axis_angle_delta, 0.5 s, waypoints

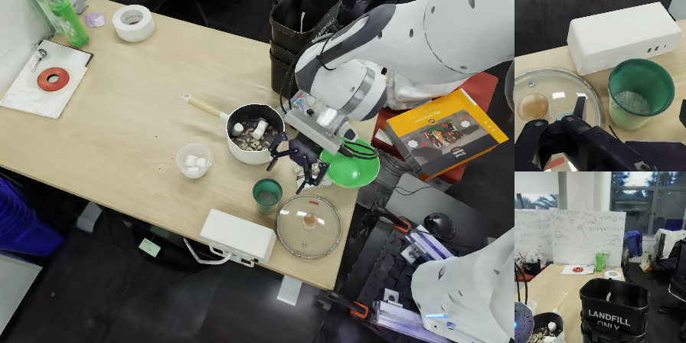R 443 -8 104, 11 74 -66, 99 -12 3, 89. Camera 307 313 846, 25 -37 -89, -83 -56 0

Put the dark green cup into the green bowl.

position: 2.3 4.4 -4.8; rotation: 0.34 0.34 -0.88 5.1
